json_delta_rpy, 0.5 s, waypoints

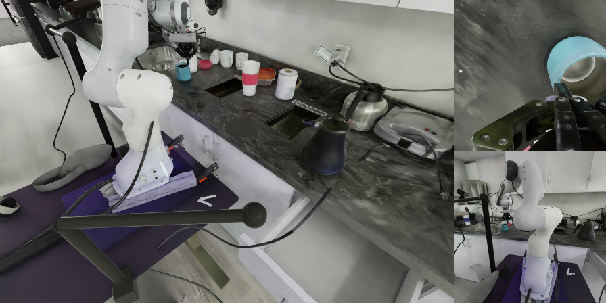R 501 470 103, 7 6 -100, -71 70 0, 0. Camera -181 -624 549, 50 56 -67, 74 -67 0

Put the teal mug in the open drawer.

{"arm": {"position": {"x": -7.8, "y": -8.2, "z": 4.4}, "rotation": {"roll": -3.9, "pitch": 3.8, "yaw": -14.5}, "grip": 0.45}}
